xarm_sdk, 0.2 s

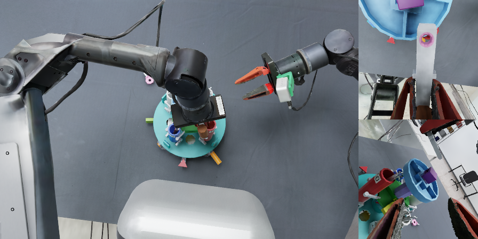R 457 -106 283, -44 86 -25, 49 47 74, 41. L 347 -10 304, -9 -19 -98, 27 -95 15, 14. Camera 159 23 1027, 26 3 -96, 10 -99 0
right.set_servo_cartesian([456.9, -105.5, 282.7, 109.0, -38.8, -164.8])
right.set_gripper_position(424)
left.set_servo_cartesian([347.5, -9.7, 304.4, 171.0, 7.8, 14.7])
left.set_gripper_position(141)

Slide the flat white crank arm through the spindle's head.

right.set_servo_cartesian([456.9, -105.6, 282.5, 109.0, -38.8, -164.9])
right.set_gripper_position(434)
left.set_servo_cartesian([343.0, -13.3, 293.4, 173.4, 5.5, 15.9])
left.set_gripper_position(0)
